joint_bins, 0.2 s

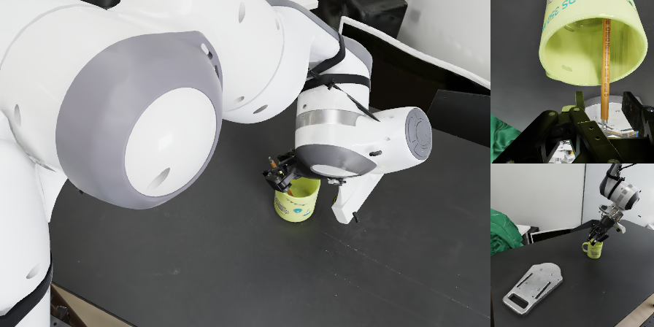R joints 7 31 -25 -117 64 120 -140, 568 -36 116, 13 61 -78, -98 20 0, 43. Camera 71 -215 876, 52 25 -82, 44 -90 0

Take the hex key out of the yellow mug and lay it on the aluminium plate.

128 128 128 128 128 128 128 128
